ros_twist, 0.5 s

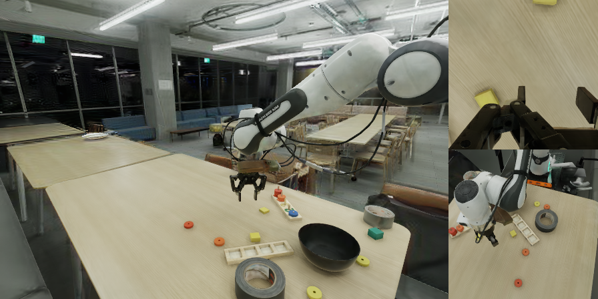R 673 -49 100, 1 1 -100, 60 80 1, 56. Camera 189 554 508, 69 -68 -26, -71 -71 -1

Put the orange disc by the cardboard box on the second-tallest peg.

twist: {linear: {x: -0.016, y: 0.235, z: -0.039}, angular: {x: 0.00, y: 0.00, z: 0.00}}
gripper: {position: 0.056}
